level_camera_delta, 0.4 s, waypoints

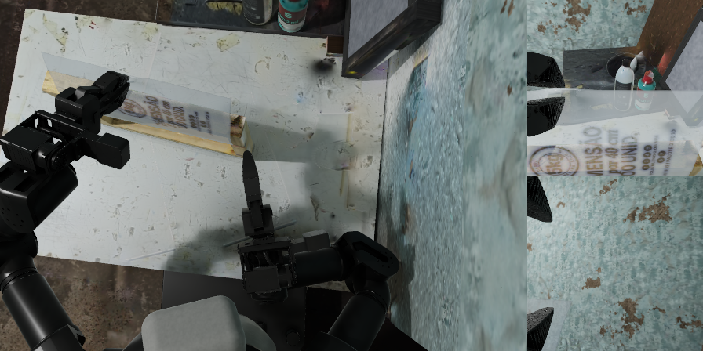R -34 860 153, -15 -16 98, -2 99 16, 92. L -277 890 291, 36 66 65, -17 74 -66, 9. Camera 1448, 0 99 12, 100 0 0

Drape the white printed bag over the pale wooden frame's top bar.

R500500500500500500499 L499501503499500500491
